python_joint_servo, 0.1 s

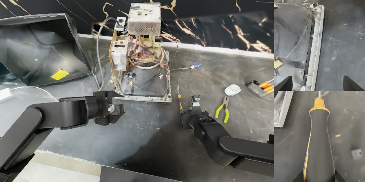R joints -15 47 79 -125 -45 -71 27, 392 -201 37, 64 5 -76, 9 -100 2, 30. L joints 3 -37 -24 130 19 -47 -47, 378 82 165, 39 -67 -63, -88 -7 -47, 55. Torso joints 60. Base. Camera 220 27 540, 50 0 -87, 0 -100 0
right.servo_j([-0.264, 0.821, 1.372, -2.187, -0.786, -1.245, 0.468])
right.gripper.move(0.030)
left.servo_j([0.059, -0.647, -0.415, 2.263, 0.335, -0.813, -0.825])
left.gripper.move(0.055)
torso.move(0.060)
base.move(0.000, 0.000, 0.000)

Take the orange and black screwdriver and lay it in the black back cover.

right.servo_j([-0.234, 0.864, 1.479, -2.328, -0.658, -1.364, 0.496])
right.gripper.move(0.000)
left.gripper.move(0.056)
